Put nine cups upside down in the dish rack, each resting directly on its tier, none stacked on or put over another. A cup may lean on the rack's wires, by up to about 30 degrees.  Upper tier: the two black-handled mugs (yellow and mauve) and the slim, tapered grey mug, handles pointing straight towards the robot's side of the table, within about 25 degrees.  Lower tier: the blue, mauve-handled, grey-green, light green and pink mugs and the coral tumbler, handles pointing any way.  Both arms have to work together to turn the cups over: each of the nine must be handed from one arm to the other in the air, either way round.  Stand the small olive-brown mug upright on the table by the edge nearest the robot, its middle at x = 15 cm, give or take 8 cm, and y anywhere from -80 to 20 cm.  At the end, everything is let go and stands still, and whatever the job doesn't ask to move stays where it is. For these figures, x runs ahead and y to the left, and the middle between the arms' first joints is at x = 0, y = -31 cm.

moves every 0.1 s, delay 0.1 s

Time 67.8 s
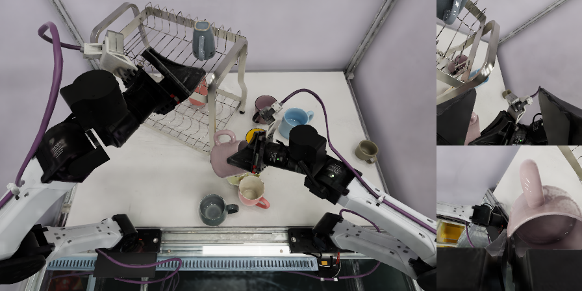C560 R504644325411520540541573554004 L484592343549505587557423472078

R516427502514501532496 L516522492499503481500
R519427503514502532496 L517525490498504481500
R520426502515502532496 L517523489499504480500
R520430501515502531496 L517526489498504482500
R523430502516504531496 L517530488498504482500
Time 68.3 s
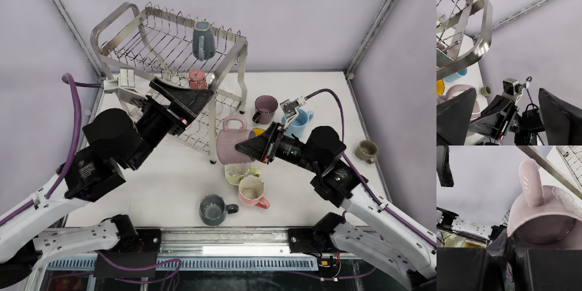C560 R510636330412500548528582550004 L490603338554496584538412471078

R523429501516504531496 L517528488498504481500
R524429500517504531496 L516530488498504482500
R523432498517503528496 L515527490498504484500
R520437495517503525496 L512520492498503486500
R517443494516502522496 L510516494498502488500
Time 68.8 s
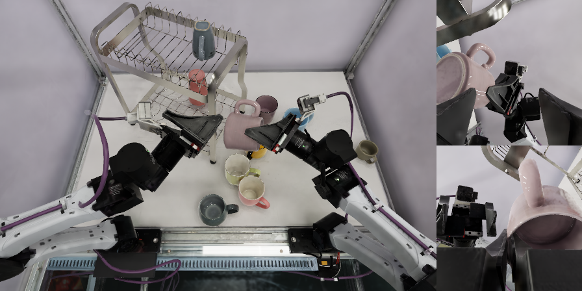C560 R516628336419482556513587548004 L496616332558488581520406472078

R515449492516502519496 L508516495498502491500
R515453493515502517496 L508517496498501494500
R514455493515502515496 L508519498498501497500
R514455492515503514496 L508519498
R513457491515503513496 L508521499498501500500
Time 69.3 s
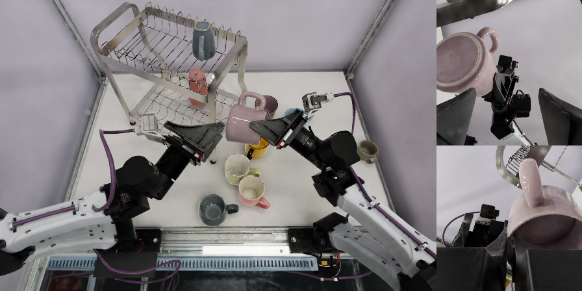C560 R518623338423473557504588548004 L498618329558482580507404473078

R513458491515503513496 L508522499
R514459492514503513496 L509523499498501501500
R513461492514503512496 L508521500
R513462491514503511496 L506519500
R511463490515503510496 L505517501498501503500
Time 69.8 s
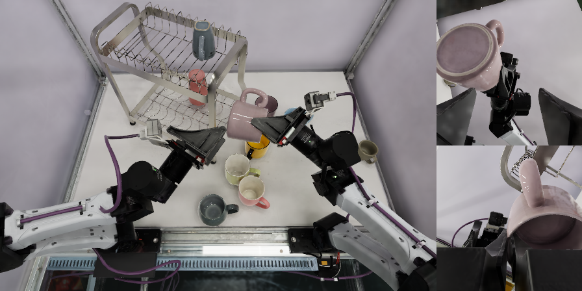C560 R519622339424469558501588548004 L499621328558480579504404473078

R511463489515503509496 L505517501498501503500
R511464489515503509496 L506518501498501504500
R510464489514503509496 L506518501499501504500
R510465489514503509496 L506518501499501505500
R509468489513502508496 L505517501499501505500
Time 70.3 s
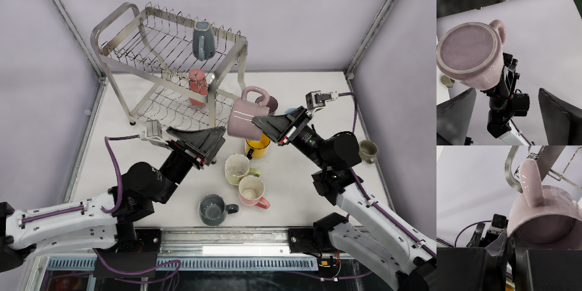C560 R520620339426467558500587550004 L499622328558480579503404473078

R507473489511501506496 L504510500499501503500
R505480491509500504496 L502504499
R503487495506500503496 L502503499
R501492498503500501496 L501502500
R499497500 L501502499
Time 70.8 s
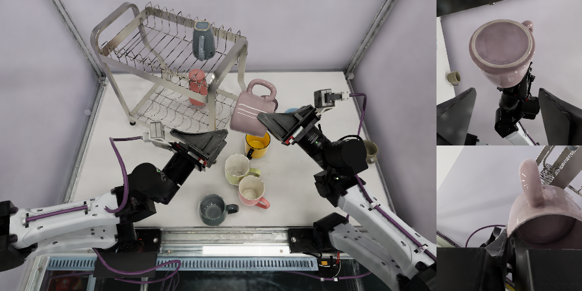C560 R522613336429456555496581559004 L500624329558482579505404474078

R499500501 L501502499
R499501502 L501502499
R499501502 L500502500
R499501502
R498501502
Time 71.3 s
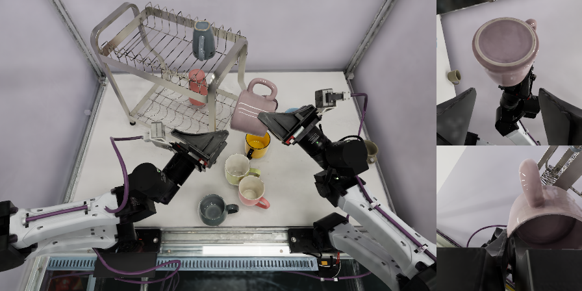C560 R522612336429455555495580559004 L500625328559482579505404474078

R498501501
R498502501
R499503501
R499503501
R499502501
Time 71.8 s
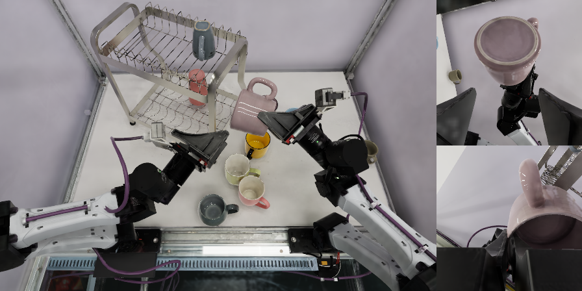C560 R522612337429456555495581559004 L500625328559483579506403474078

hold
hold
hold
hold
hold
R499502498507503496496 L500507499496502504465
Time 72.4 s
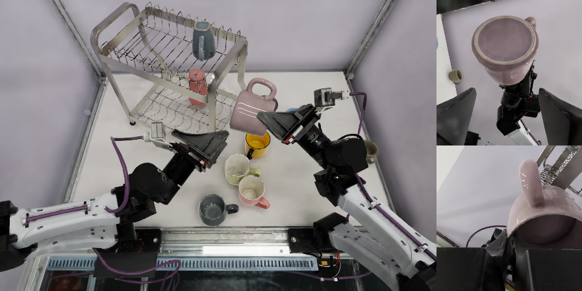C560 R522613337429457556496581558004 L500625328559483579506403475078

R497505498514507491496 L501515497491505508465
R494509495520509487496 L497511496488507509475
R491512493523510485496 L493501497487508507500
R490514491524511484496 L489488498487508505500
R491517491525512483496 L489484497488508503500
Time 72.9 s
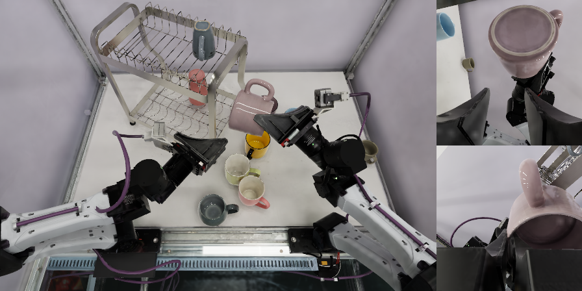C560 R520614336427457553507572569004 L499630328564497577513402484044

R492519492525513483496 L490488495487509504500
R493521493525514482496 L491492494487509505500
R492523494524514482496 L490492494486509506500
R492525495524514481496 L489489494487509505500
R492526496524514481496 L489488494487509504500
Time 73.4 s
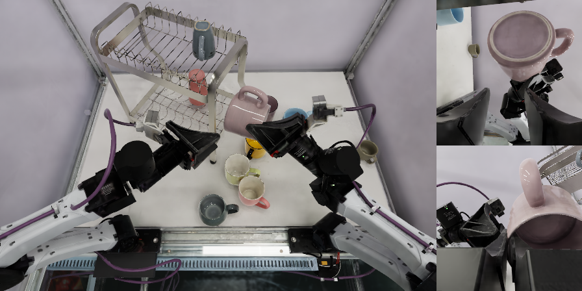C560 R515617331424456547526546585004 L495627328570512571518402498044

R492527497524514481496 L489488493487509504500
R493526496524514481496 L490490492487509505500
R493525495524514481496 L491490492487509505500
R493524494525514481496 L491490493487509505500
R493523495525514481496 L491491493487509505500
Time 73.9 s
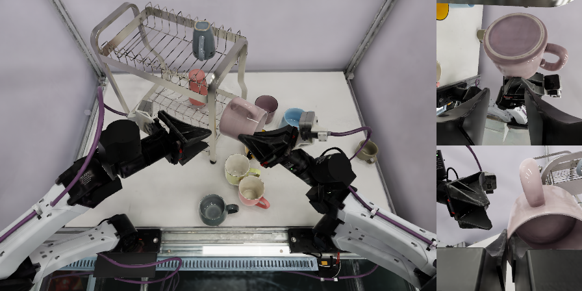C560 R510622328420459544541516590004 L490624328573527562525404512044

R493524495526514480496 L491490493488508505500
R494524495526514480496 L492490492488509505500
R494524495526514480496 L492491491489509505500
R493524494526514480496 L492491492490509505500
R492524494526513480496 L493493492490508505500
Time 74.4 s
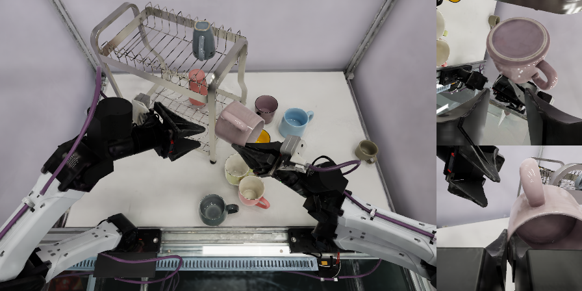C560 R506627324418463543551483584004 L486623328575541552532409527044

R492525494525512480496 L494492492491508505500
R495523497519510484496 L496493493494507504500
R496521497516508486496 L498493493496506503500
R497517497514506489496 L500494494498505502500
R496517495512504490496 L500492496499504501500
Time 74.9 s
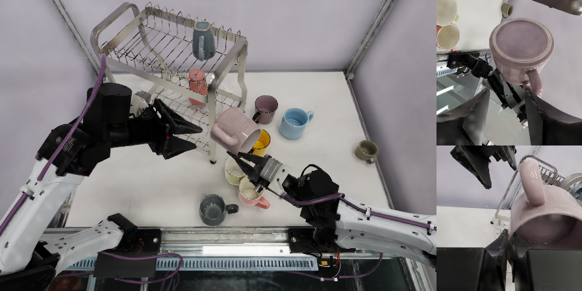C560 R503631321416468544554458573004 L485623326575551541538415536044

R495517494511503491496 L501490498500503501500
R495516493511502492496 L501489499500503501500
R495515492511502492496 L501489500
R497512492510501493496 L500490500501503500500
R499508494508501496496 L500491500
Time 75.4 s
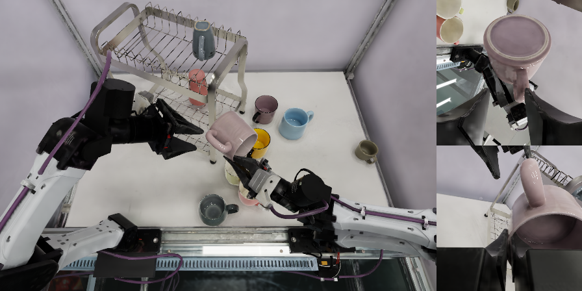C560 R501635320415472544552447567004 L485623326575555537541418539044

R501506496507500497496 L500490500
R501506497506500498496 L500489501503501499500
R501506496505499498496 L500488501504501499500
R500507496505499498496 L500490501503501499500
R500506496504499499496 L500494501
